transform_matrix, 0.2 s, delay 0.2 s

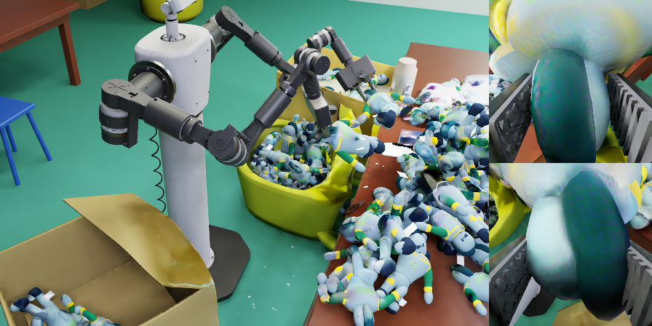R 590 -132 938, 25 22 -94, 53 -85 -6, 46. L 690 247 899, 68 -29 -68, -63 -71 -32, 43. Camera 824 -1538 1767, -28 78 -56, 94 34 0
right matrix: 0.813 0.525 0.251 0.590 0.481 -0.849 0.219 -0.132 0.328 -0.058 -0.943 0.938; gripper: 0.046
left matrix: 0.389 -0.627 0.675 0.690 -0.638 -0.712 -0.294 0.247 0.665 -0.316 -0.676 0.899; gripper: 0.043

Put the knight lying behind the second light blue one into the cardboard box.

right matrix: 0.800 0.393 0.454 0.596 0.365 -0.918 0.152 -0.183 0.477 0.044 -0.878 0.970; gripper: 0.000
left matrix: 0.434 -0.656 0.617 0.675 -0.647 -0.704 -0.293 0.228 0.627 -0.272 -0.730 0.932; gripper: 0.000
